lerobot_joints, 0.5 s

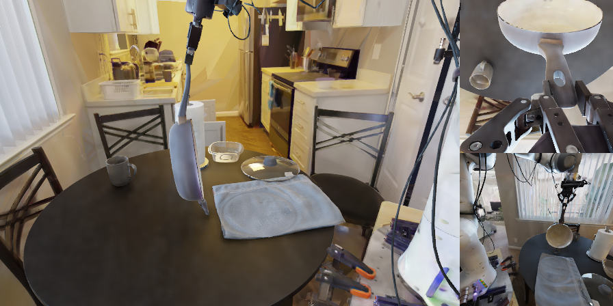R joints -2 11 -5 -89 15 110 -53, 668 -19 512, 21 21 -96, -70 71 0, 29. Camera 109 572 568, 54 -75 -39, -82 -58 -2
{"j1.pos": -1.9, "j2.pos": 10.9, "j3.pos": -4.7, "j4.pos": -88.9, "j5.pos": 15.0, "j6.pos": 109.7, "j7.pos": -53.4, "grip.pos": 33}

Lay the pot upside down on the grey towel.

{"j1.pos": -5.9, "j2.pos": -5.3, "j3.pos": -8.8, "j4.pos": -111.6, "j5.pos": 21.8, "j6.pos": 117.2, "j7.pos": -65.6, "grip.pos": 0}
